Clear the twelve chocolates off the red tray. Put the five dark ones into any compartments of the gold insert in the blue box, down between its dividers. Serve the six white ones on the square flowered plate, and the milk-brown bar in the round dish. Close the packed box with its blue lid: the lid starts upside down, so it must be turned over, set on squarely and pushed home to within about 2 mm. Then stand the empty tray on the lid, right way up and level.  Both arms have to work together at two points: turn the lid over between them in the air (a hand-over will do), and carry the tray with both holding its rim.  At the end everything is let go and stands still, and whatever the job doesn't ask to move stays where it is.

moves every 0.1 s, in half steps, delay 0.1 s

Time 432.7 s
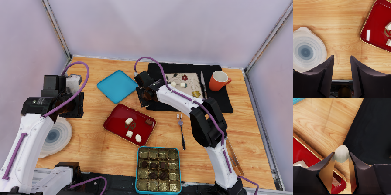C556 R514702380485586549595498532030 L438667343504582558600501492034

R640436595515518509490
R645436597515518509490
R647436597514518507490
R644438595514518507490
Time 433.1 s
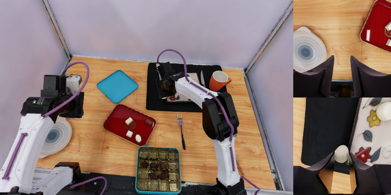C556 R539702393492586551598499518030 L438667343504582558600501492034

R643438599516518505490
R636450595512514503490
R634476586506512502490
R614496565
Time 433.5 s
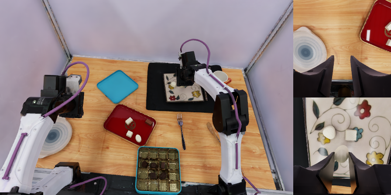C556 R563696409498581558600500505030 L438667343504582558600501492034

R593500548498500500490
R550496527
R515490515502492502490
R496482504502492502490
